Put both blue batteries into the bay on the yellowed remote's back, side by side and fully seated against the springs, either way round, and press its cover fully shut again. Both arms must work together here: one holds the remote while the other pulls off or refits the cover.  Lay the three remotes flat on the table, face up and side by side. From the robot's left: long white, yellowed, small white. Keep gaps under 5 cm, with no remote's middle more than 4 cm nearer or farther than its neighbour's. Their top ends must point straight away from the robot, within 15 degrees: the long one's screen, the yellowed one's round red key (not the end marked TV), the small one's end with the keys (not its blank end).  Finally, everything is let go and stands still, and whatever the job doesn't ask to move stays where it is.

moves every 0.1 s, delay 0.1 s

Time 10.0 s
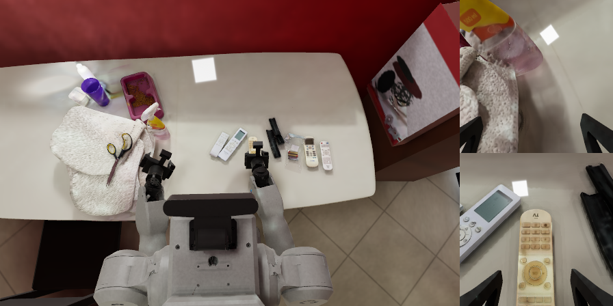C572 R536813356497567574600500504062e561785210 L428791341494562578586543472089e443782194

hold
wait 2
R497510501
R496517501500499500500
R497516500
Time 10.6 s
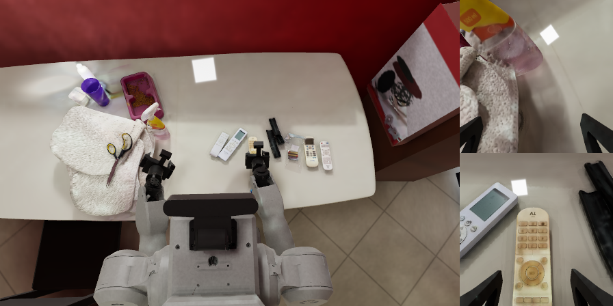C572 R536816356497568573600500504062e561785210 L428791341494562578586543472089e443782194

R497513500
R500511500e511499501
R501510500e513499501
R502509500
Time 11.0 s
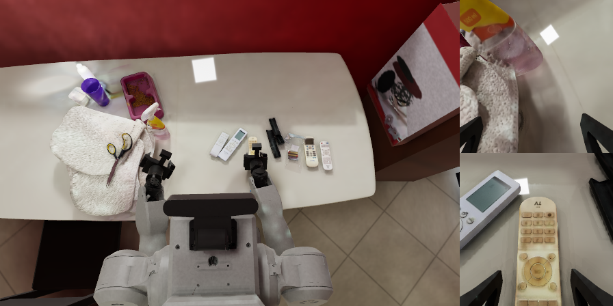C572 R534820356496568573600501505062e562785211 L428791341494562578586543472089e443782194

R502507501
R500505501
R500505501
R500504501
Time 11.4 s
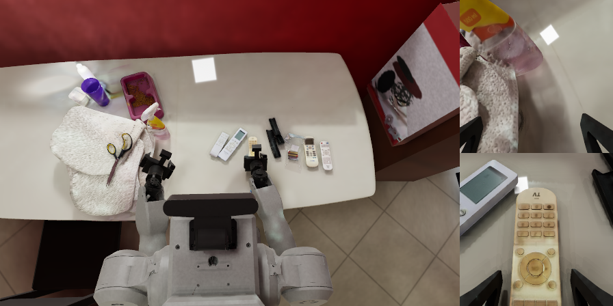C572 R535823356496568573600500505062e565785211 L428791341494562578586543472089e443782194

R500504501e508499502
R500503501e510499502
R500502501
R502501501
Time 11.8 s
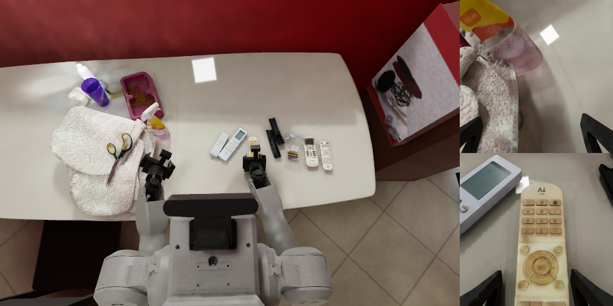C572 R534825356496568573600501505062e566785212 L428791341494562578586543472089e443782194

R501500501501500500460
R501500501501500500460
R501500500500500500460
R501500500500500500460
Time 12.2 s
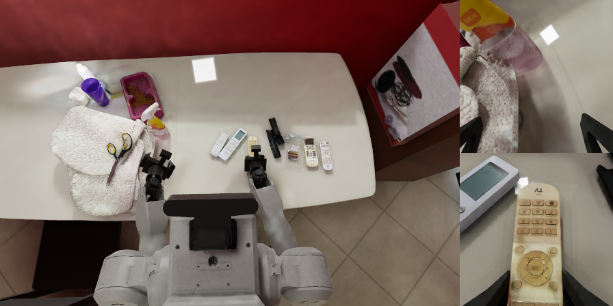C572 R534825356496568573600501505044e567785212 L428791341494562578586543472089e443782194

R500500500500500500460
R501500500500500500460
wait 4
R500488500
R500477500
